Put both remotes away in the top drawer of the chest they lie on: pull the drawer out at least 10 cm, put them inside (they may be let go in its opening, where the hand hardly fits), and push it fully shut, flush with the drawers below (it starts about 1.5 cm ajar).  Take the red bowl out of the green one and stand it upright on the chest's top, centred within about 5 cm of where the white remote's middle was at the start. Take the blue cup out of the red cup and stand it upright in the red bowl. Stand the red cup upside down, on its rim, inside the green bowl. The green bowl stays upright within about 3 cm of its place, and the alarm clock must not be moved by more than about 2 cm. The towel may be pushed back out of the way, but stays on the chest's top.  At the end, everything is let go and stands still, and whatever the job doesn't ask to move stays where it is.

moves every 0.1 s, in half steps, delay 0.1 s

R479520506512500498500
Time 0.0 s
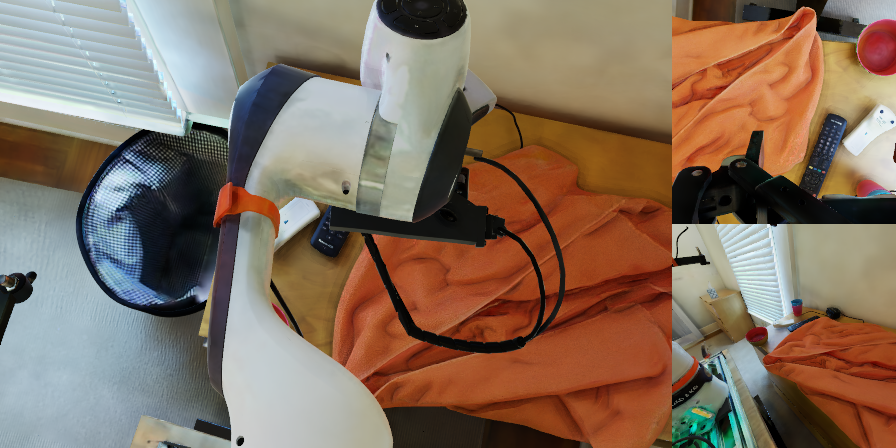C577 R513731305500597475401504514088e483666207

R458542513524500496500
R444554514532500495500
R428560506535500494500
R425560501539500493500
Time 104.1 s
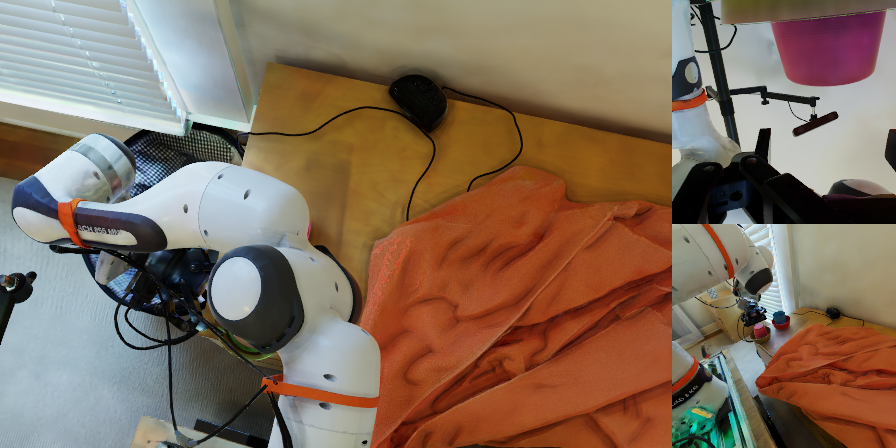C577 R464803289581495442558488581079e483744286

hold
hold
hold
hold
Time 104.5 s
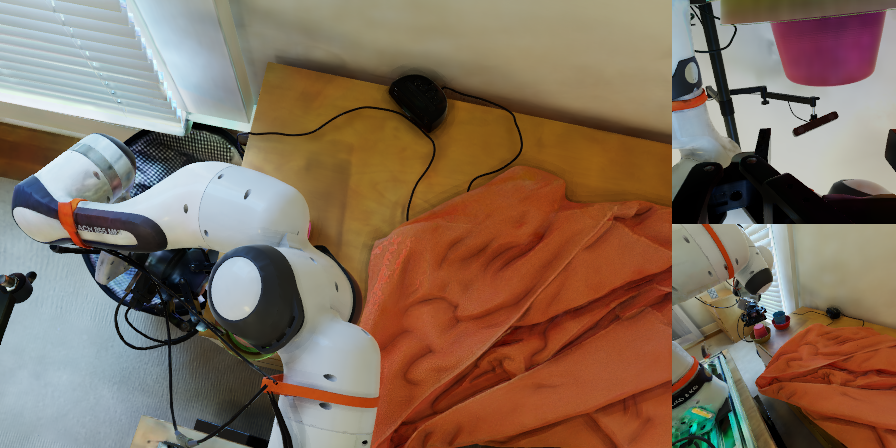C577 R464803289581495442558488581079e483744286

hold
hold
hold
hold
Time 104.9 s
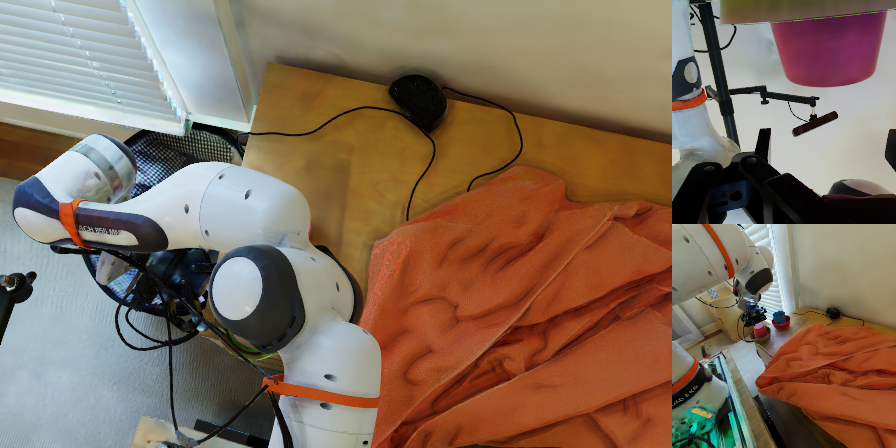C577 R464803288581495442557488581079e483744286

done
